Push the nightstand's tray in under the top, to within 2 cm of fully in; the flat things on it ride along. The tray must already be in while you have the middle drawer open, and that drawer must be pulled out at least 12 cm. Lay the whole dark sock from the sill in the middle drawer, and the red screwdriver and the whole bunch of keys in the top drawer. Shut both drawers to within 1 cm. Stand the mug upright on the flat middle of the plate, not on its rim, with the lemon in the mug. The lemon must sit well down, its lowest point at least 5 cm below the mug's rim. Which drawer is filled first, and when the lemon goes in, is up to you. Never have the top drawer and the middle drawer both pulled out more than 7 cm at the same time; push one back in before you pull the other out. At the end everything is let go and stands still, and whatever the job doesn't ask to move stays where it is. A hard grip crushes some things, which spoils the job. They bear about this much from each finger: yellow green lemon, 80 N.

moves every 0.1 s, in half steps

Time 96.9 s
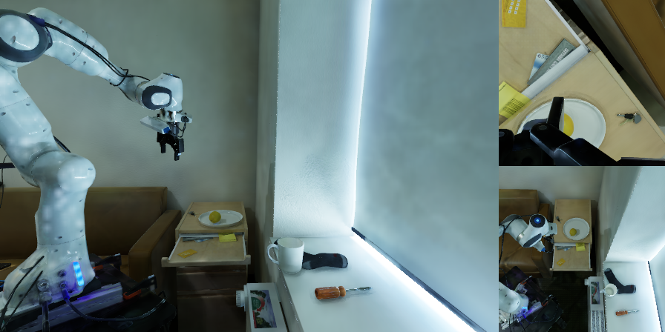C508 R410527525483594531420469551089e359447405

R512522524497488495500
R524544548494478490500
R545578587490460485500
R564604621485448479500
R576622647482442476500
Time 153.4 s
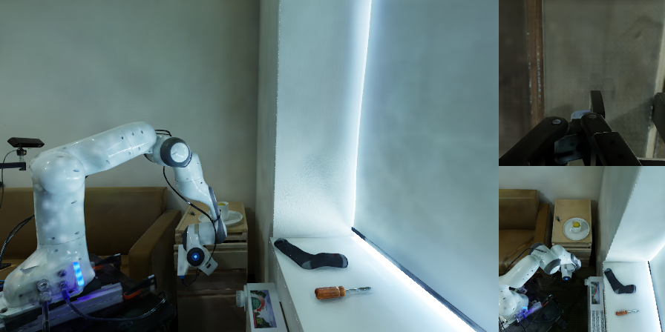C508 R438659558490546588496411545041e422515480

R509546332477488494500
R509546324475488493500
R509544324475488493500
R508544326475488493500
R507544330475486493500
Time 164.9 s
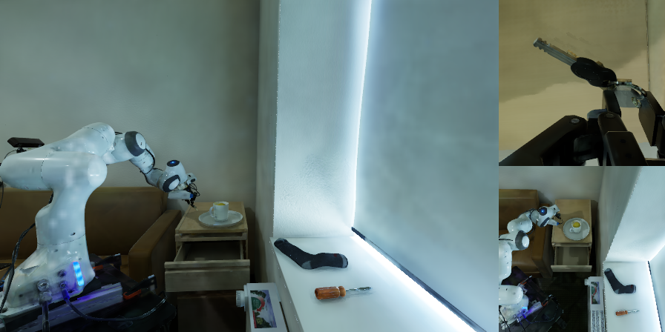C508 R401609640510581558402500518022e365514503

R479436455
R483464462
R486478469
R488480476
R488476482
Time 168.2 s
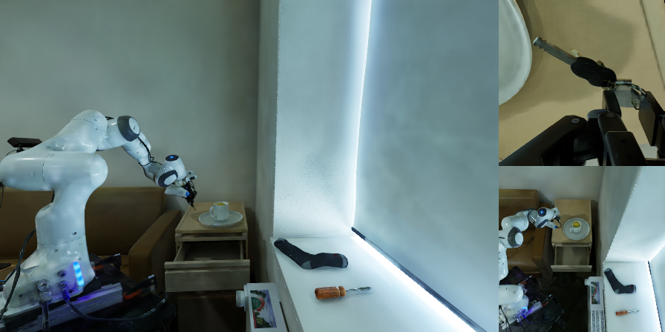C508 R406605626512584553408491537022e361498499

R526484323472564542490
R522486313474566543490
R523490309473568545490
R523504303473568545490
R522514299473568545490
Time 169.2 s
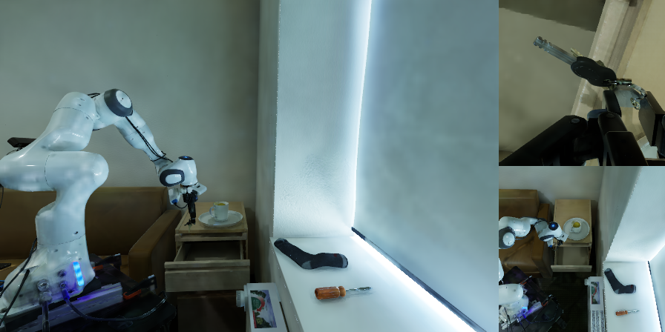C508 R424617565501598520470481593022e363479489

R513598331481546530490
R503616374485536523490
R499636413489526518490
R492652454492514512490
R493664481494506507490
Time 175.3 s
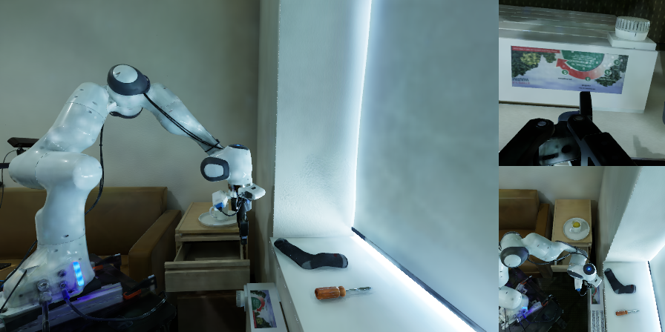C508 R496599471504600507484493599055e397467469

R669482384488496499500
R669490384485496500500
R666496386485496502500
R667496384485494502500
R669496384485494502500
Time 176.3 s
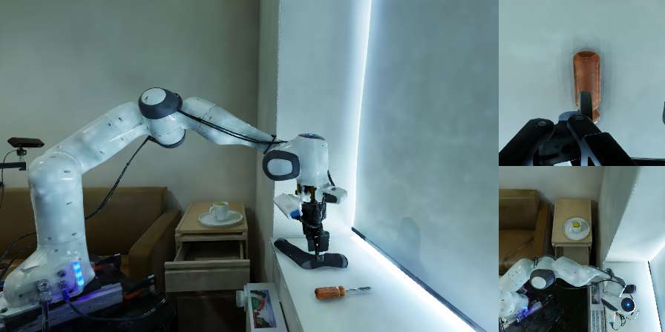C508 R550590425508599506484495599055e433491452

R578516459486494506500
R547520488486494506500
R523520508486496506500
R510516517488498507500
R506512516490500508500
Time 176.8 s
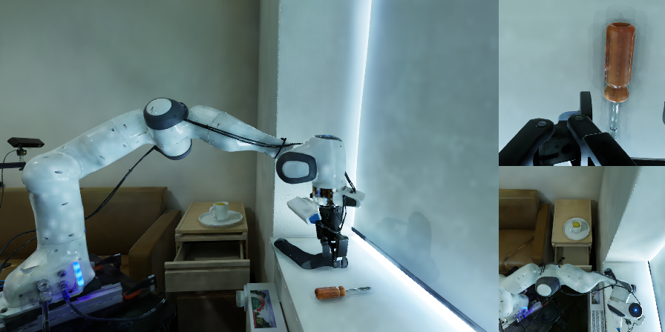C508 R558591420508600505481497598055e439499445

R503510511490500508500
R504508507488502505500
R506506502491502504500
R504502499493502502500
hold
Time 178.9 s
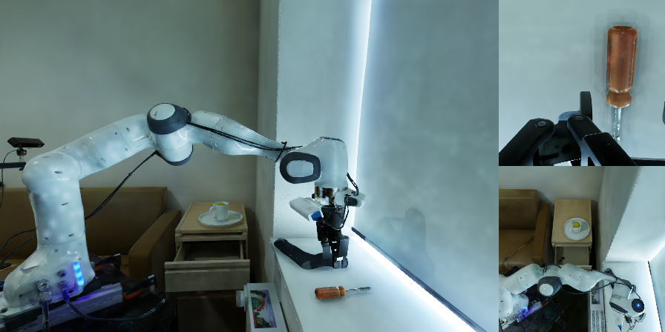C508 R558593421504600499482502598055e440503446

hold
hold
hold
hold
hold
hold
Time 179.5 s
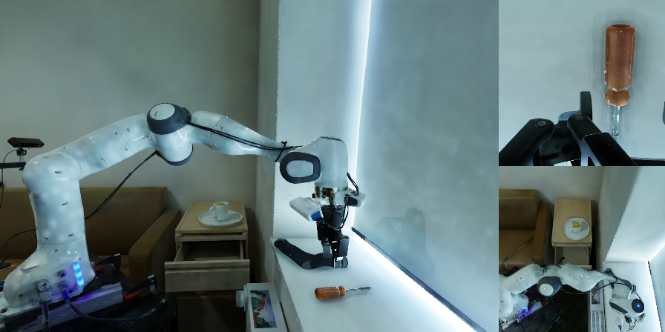C508 R558593421505600500482501598055e440503446

hold
R501528502
R503556505500496500500
R504588507
R508612508501492498500
R515608506499492496500
R518594501499492496500
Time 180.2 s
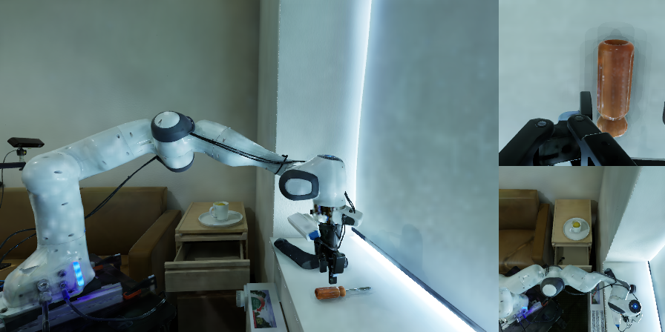C508 R557607423503600501481499598055e441509446

R521572500499494496500
R523556500500494494500
R525548501500496494500
R523546500500496494500
R521534500500496494500
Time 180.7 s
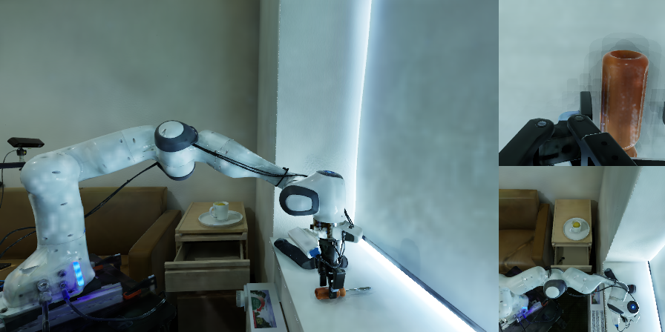C508 R557617423502600501480500598055e443515445

R521524500500496494500
R519514499500496494500
R518508501502498494500
R518506501502498494460
R516506500502498494460
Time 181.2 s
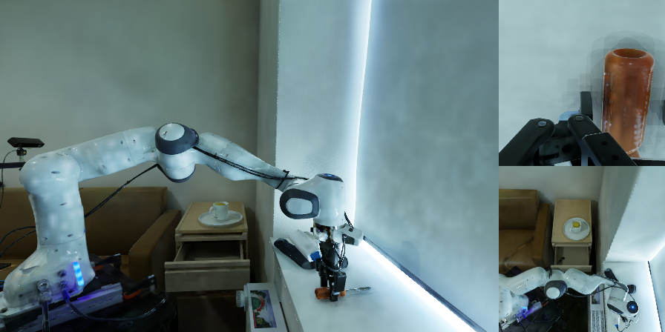C508 R558619424504600501480500598047e443517445

R515506500499498496460
R509506498499498498461
R504506499498498499471
R502506499498498499471
R501506498500498500471
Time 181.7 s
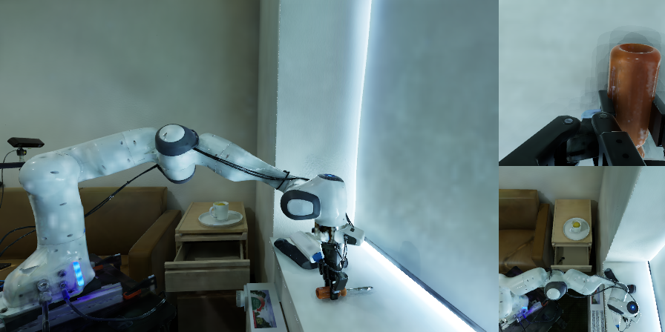C508 R560619424505600501479500598029e444517444

R499506498
R499506498
R498506499
R498506499
R496478499
R494450498
R492412498
R490376497
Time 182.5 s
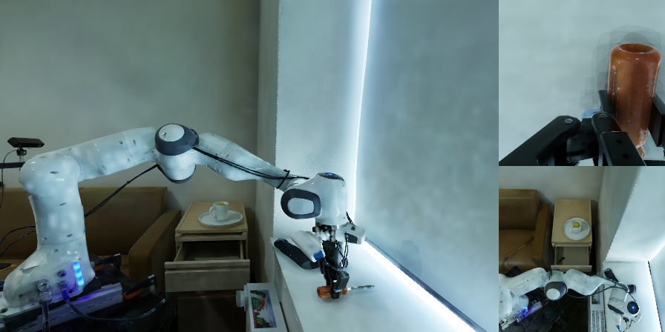C508 R561616423507600501478500598029e443516444

R485360500
R474360503
R465396505500502506490
R462434502500502508490
R460464502500502508490
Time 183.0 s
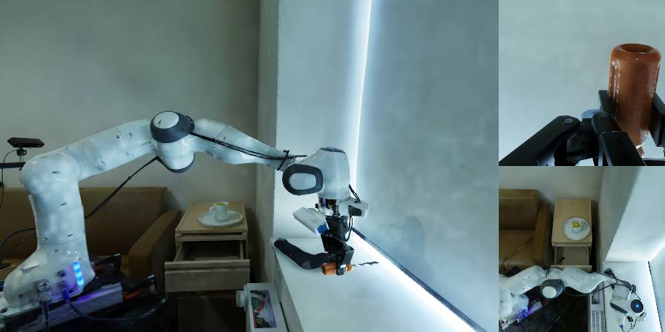C508 R563600423509600502478500598029e442508444

R461478498500502508490
R465478499498502508490
R469474500498502508490
R471474500500502506490
R475478499
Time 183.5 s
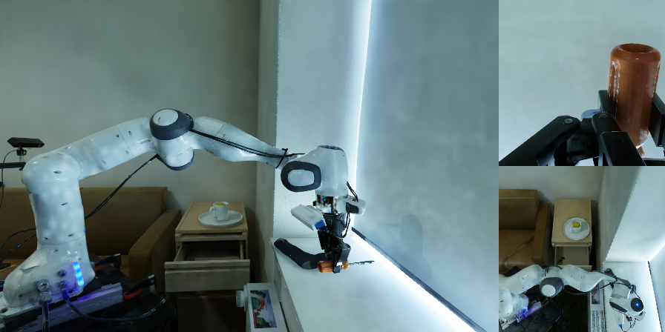C508 R560598424506600500478501597029e441506446

R483488495
R489498493
R497506495
R502510499
R506508502
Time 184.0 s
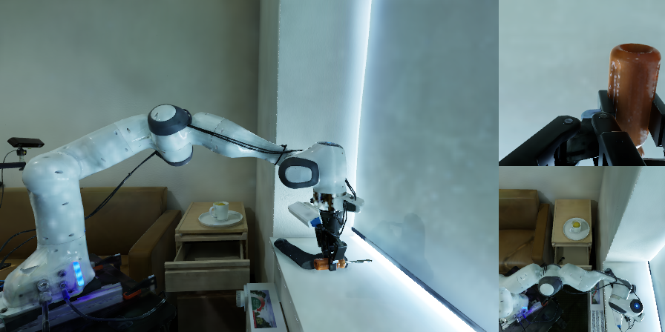C508 R558596423504600502479499598029e440503447

R508506502
R508504502
R508504500
R508504500
R509504498
R509502498
R509502498
R509500498
R507500496
R506500493
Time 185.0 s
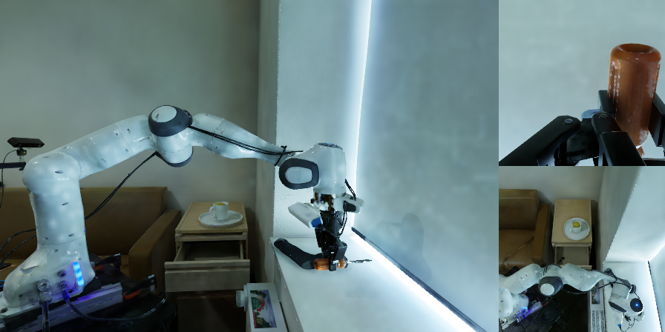C508 R558597424505600501478500598029e440504447

R504500495
R503500497
hold
hold
hold
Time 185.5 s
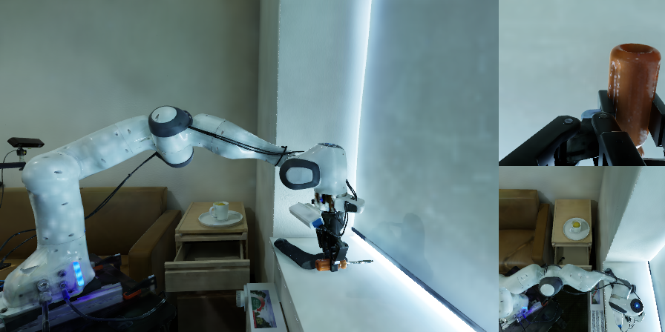C508 R559597423505600501479500598029e440504447

hold
R469498523500502500490
R441496542500504500490
R392494576500508500490
R347486603502512501490
R313480623504514501490
R292476630508516502490
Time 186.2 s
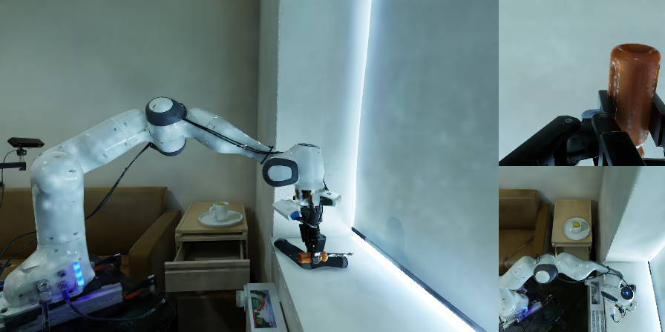C508 R546597437507600497480505598029e429494461

R281480625509518505490
R279484618509518505490
R284490615509518505490
R288494614509518505490
R297502619509516505490
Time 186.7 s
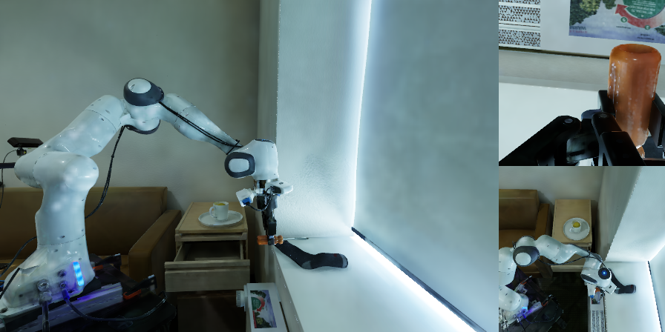C508 R514594461507600497487504599029e404477475

R303506622511514505490
R314516627511512505490
R323522632511510507490
R336530636512508508490
R348536639512508508490
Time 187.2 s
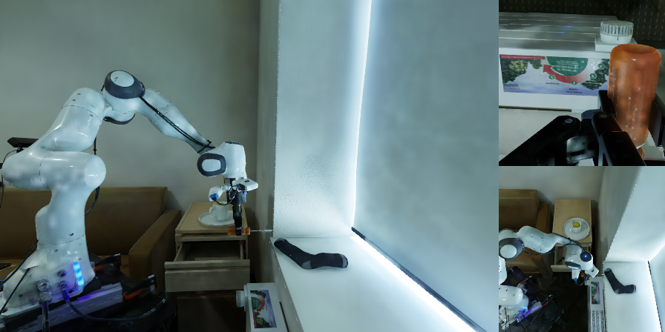C508 R486598488505600500490501600029e384470478

R361544644515508506490
R371552647514506508490
R378556649514506508490
R386558649514504508490
R399566649513504506490
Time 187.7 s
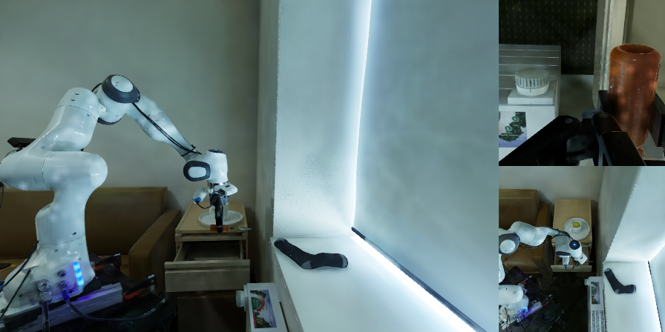C508 R464607518502600509490492599029e375472483

R407574649509504505490
R422600632505504504490
R435622617503504503490
R455648587
R472664563501506502490
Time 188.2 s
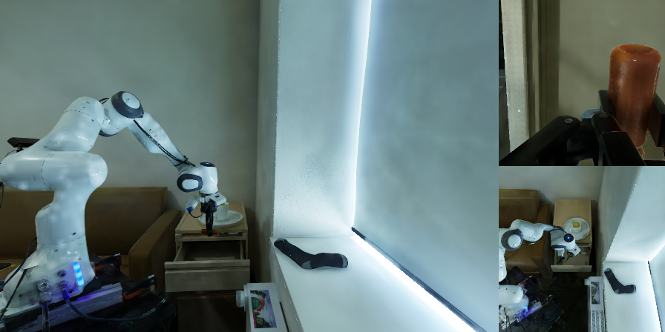C508 R450625543499599513489487599029e373485492

R489674539499506502490
R499674525
R505668520
R503660519
R501628519
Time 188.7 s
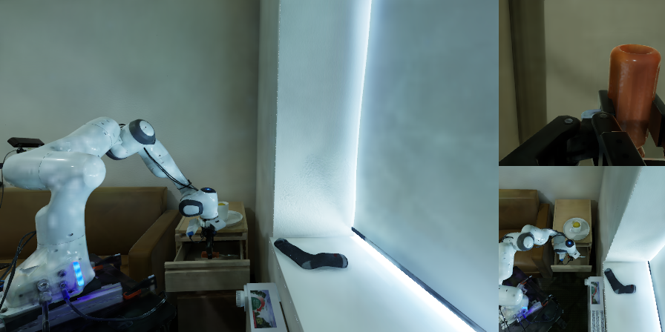C508 R449656547499599511491488599029e379508501

R500602516
R498576514
R497560512
R495536509
R496518507
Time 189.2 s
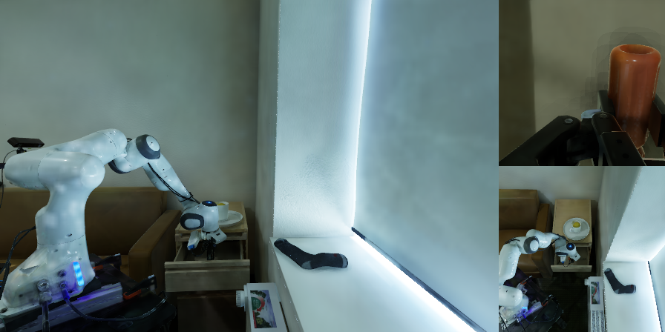C508 R450670548499599511491489599029e382521503

R495506505506502502517
R493498502506502502517
R492498500504502501517
R490498497504502501512
R488498497
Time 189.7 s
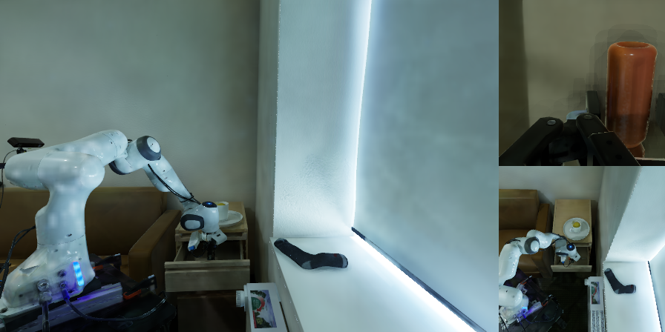C508 R450671549499599513492487599046e382522503

R491498495
R493496494
R495494495
R495494495
R495492495
R495492496
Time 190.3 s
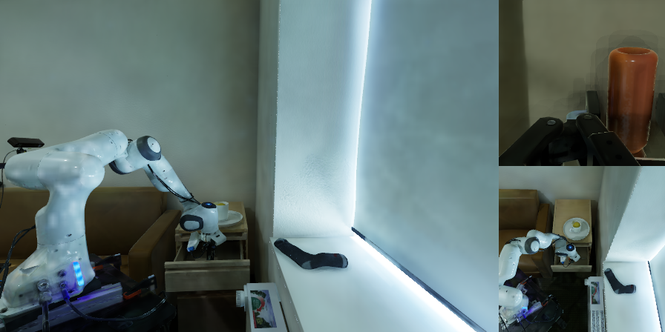C508 R449671549499599514492486599046e382522503

R497494497
R498496499
hold
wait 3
R501468496
R502432494
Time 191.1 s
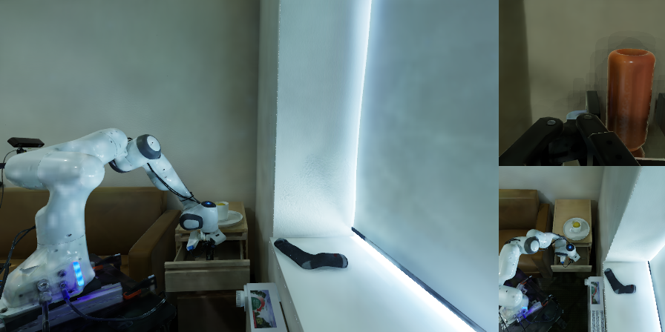C508 R449669549499599514492486599046e382518502

R498374485
R492328475
R467308447498504514500
R439306421496508528500
R418320390499514541496
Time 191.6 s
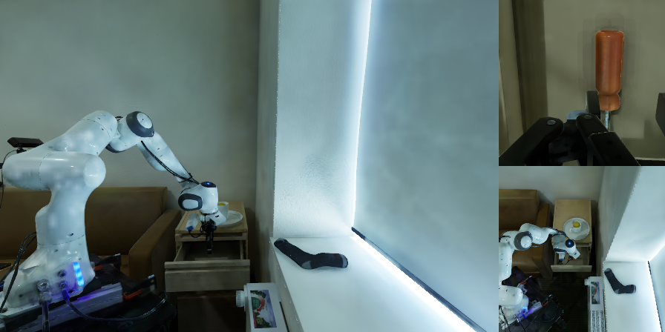C508 R448642544496599516494484599046e378496497

R409334371499518549500
R417382349516512548494
R429424335534506542500
R457486345550494530500
R483508389545494518500
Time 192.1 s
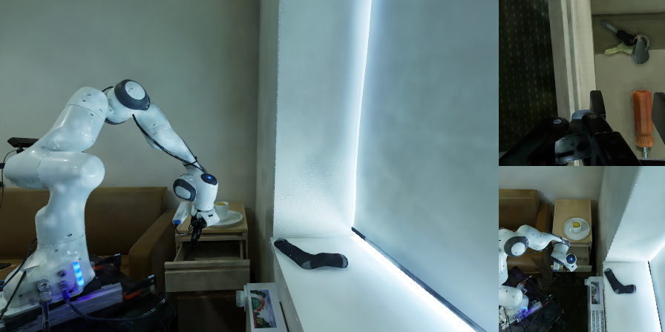C508 R435626516472591531502468595040e385473481

R506538410551492510500
R514534456536494504500
R521568460545490496500
R529604454550486491500
R536642468548484482500
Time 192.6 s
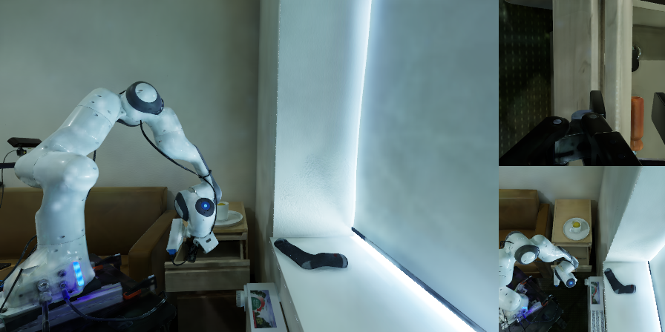C508 R436634504471577556495440580040e401478477

R545674481542486474500
R547676509530488473500
R539666531523490477500
R527628551514494487500
R520592564510498494500
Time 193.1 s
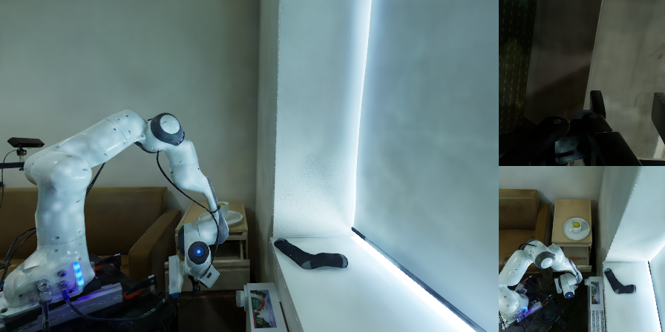C508 R440659505479570568481428567040e416501482

R516552562509502498500
R515526558506504500500
R513514549504506501500
R512512547504506501500
R508512575504510501500
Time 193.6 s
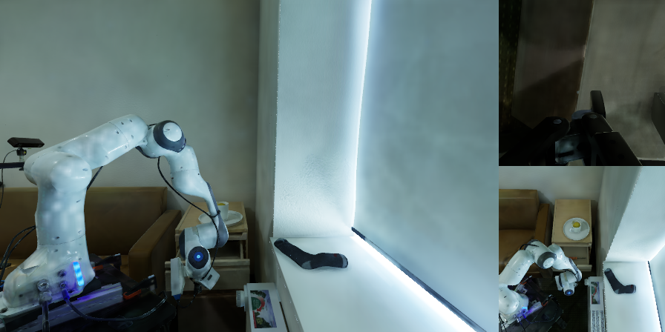C508 R440663513481568571482426565040e416506484

R506512605506512502500
R503512633505512504500
R498510651507512504500
R498510659507514506500
R498510659507516506500
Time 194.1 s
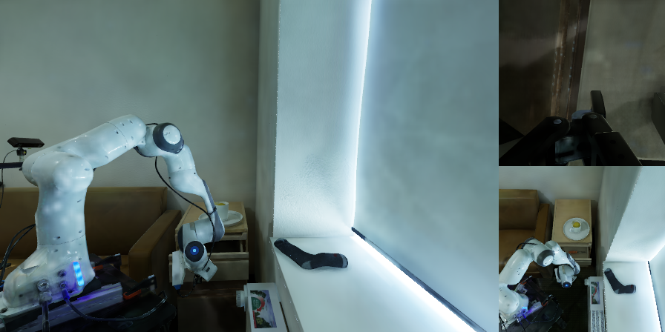C508 R438663532488566574486425564040e412507487

R498512657508516508500
R498514653508516508500
R501514639508514508500
R502516627507514506500
R505516603505510505500
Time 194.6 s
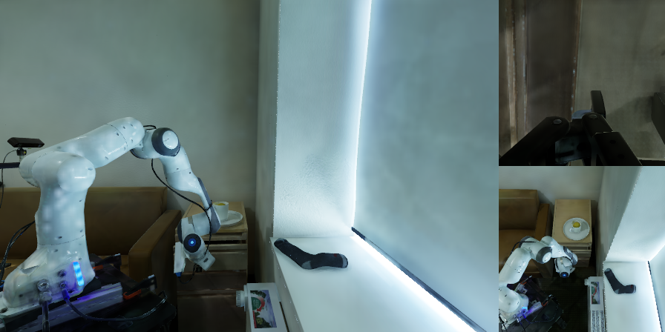C508 R436662554493563577491423563040e406510491

R506516583505508505500
R508516569502506507500
R508518560502504507500
R509518558502504507500
R509518558503504505500
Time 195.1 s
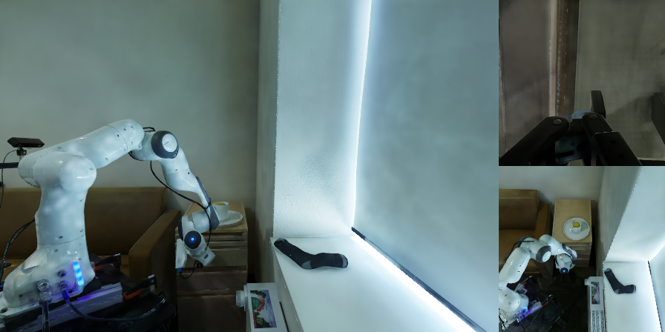C508 R435662563494563578492422562040e404512493

R509518550503504505500
R510518540501504504500
R510518532500504506500
R510518525500504506500
R510528501505504505500
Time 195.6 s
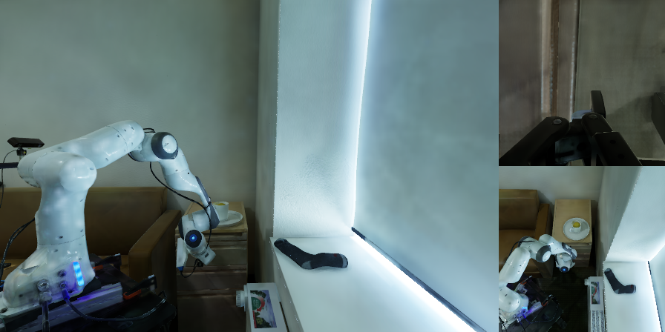C508 R435663565494563578492422562040e404514494

R513538477509504507500
R511556453513502506500
R510570434515502504500
R499588442518502503500
R486600459520502501500
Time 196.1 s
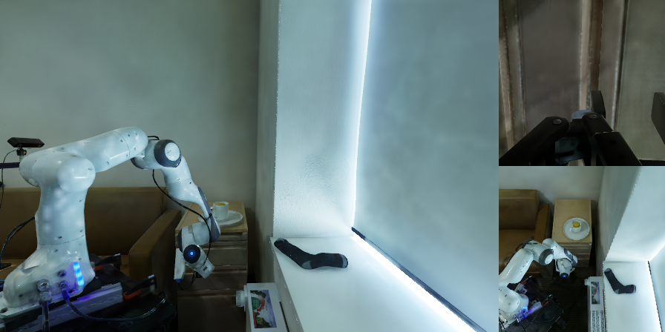C508 R435673557493558581496419558040e407522493

R479598480520500501500
R475594499518500501500
R487566509515500500500
R499540512511500499500
R509516513509500498500
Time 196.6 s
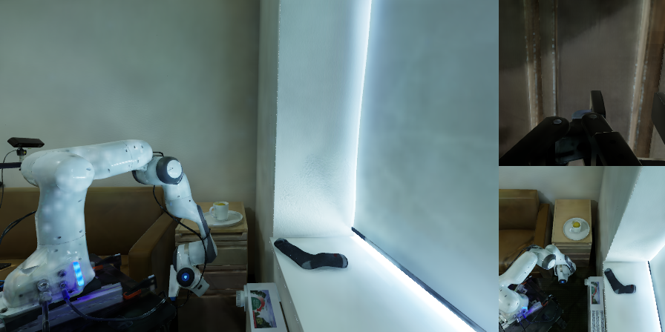C508 R429686554492553585496415552040e409536491

R514502510507500498500
R514498508506502500500
R512498503
R508500500
R502504499
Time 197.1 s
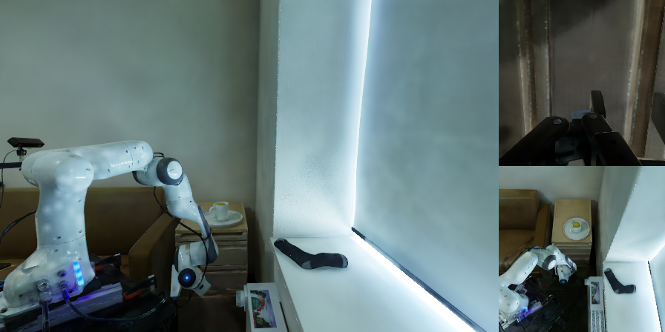C508 R431685556493551586496414550040e409537491

R499506498
R496506501
R496504501
hold
hold
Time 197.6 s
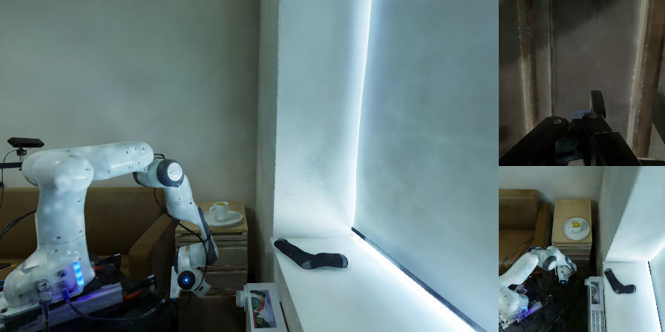C508 R431686555493550586497413550040e410539490

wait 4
R499512512
R499526527
R496534538
R494540544
R495538542
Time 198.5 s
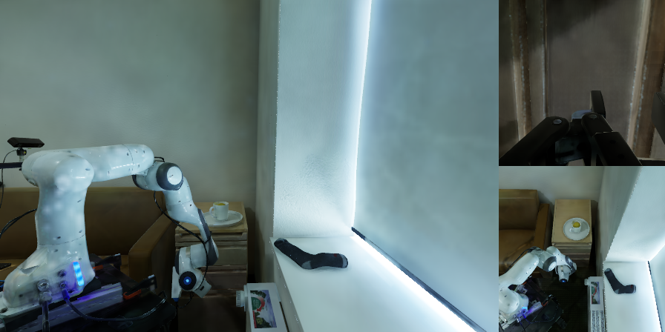C508 R431688560493548587495412548040e409542490

R495534542
R496528536
R497522534495502503500
R498520529495502503500
R498518524495502505500
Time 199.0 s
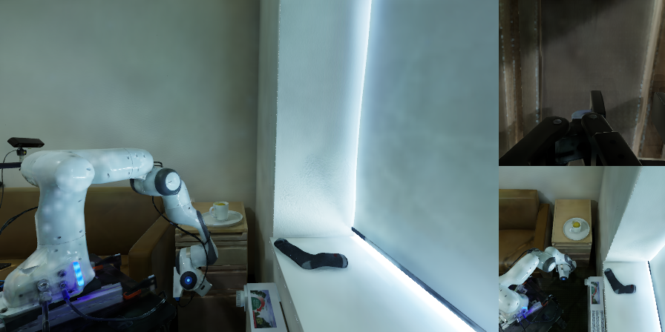C508 R430691566493548587494412548040e407547490

R497516520495502505500
R497516520495502505500
R496514522495502505500
R496512522496502505500e494516498
R497510520496502505500e496512499
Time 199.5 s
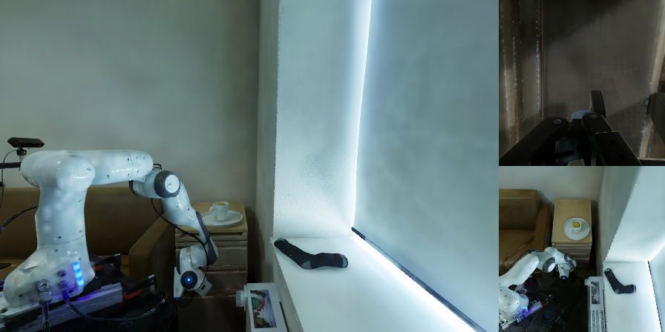C508 R430693568493549587494413549040e406549490

R498506516496502505500
R499510512496502505500
R499512510498502506500
R499516510498502506500
R500520508498502506500
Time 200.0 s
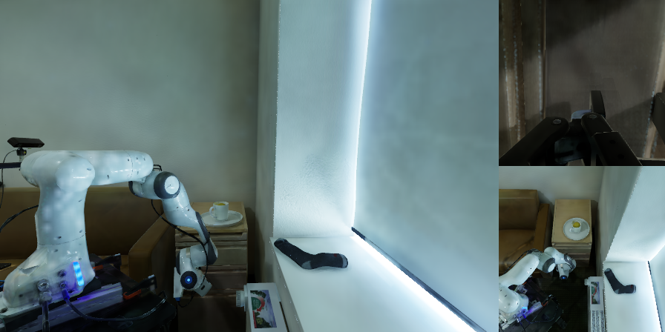C508 R430694568494549587494413549040e406550490

R500520508
R500520508
R500520508
R500520508
R500520508
R500520508
R500520508
R500520508
R500520508
R500520508
R500520508
R500520508
R500520508
R502524507
R503528505
R503532503
R504538501
R506540493
R506544487495500505500
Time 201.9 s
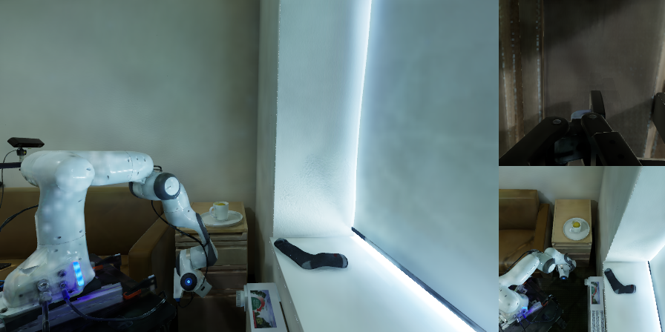C508 R430694569493548588494412547040e406551489

R506546479493500504500
R507546469493500504500
R506546454491502504500
R508546440489500503500
R509546422487500503500
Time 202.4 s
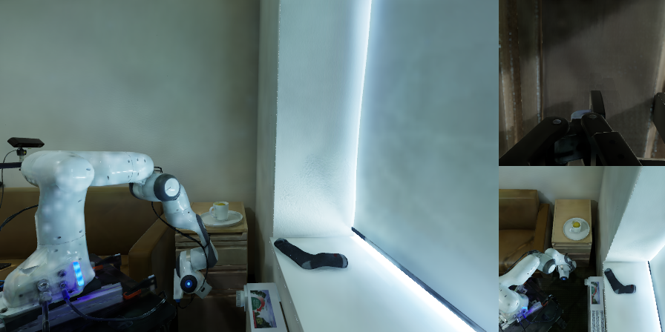C508 R430694568493546589495411546040e407552489

R509546405485500502500
R513546377481496501500e535494478
R515546355479492500500e542486476
R516546336476490498500
R517544324474490497500
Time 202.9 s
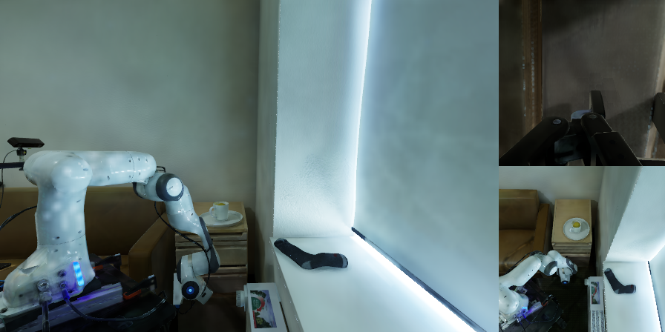C508 R431694559489545589494410544040e411550486

R518544320472490496500
R516544322472488496500
R517544324470488496500
R516544328472488496500e538486473
R515542330472488495500e539488471
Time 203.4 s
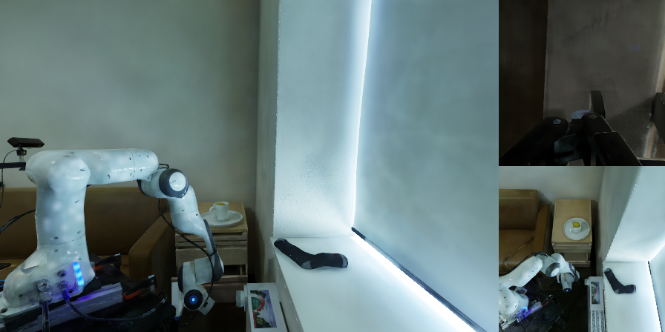C508 R433694539483548586491412547040e417547483

R515542330472488495500
R514542330472490495500
R513542331472488495500
R513542338472488495500
R512542344472488495500e529500469
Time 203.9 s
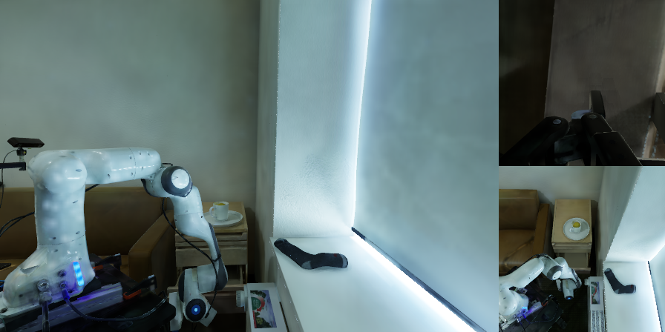C508 R435694519478551583487414550041e422545478

R508524380473490493500e524482480
R505504414475494493500
R503484435473496493500
R502464449471496494500
R500442446469496493500
